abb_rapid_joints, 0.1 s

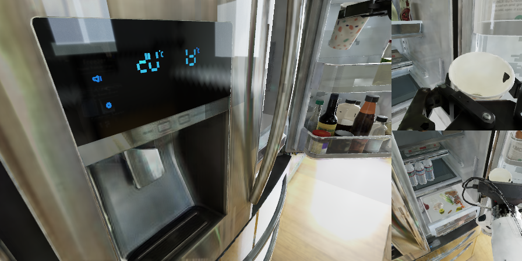R joints 4 -58 -24 -143 -95 158 -105, 419 -216 542, 85 -53 -7, -53 -85 0, 80. Camera 272 547 497, 67 -61 -43, -69 -72 -5
MoveAbsJ [3.6,-58.0,-24.1,-143.3,-95.4,157.7,-104.9], vmax, fine, tool0;
g_MoveTo 80.4;

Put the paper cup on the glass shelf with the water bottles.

MoveAbsJ [4.3,-57.4,-20.4,-143.9,-91.2,155.1,-105.5], vmax, fine, tool0;
g_MoveTo 80.1;
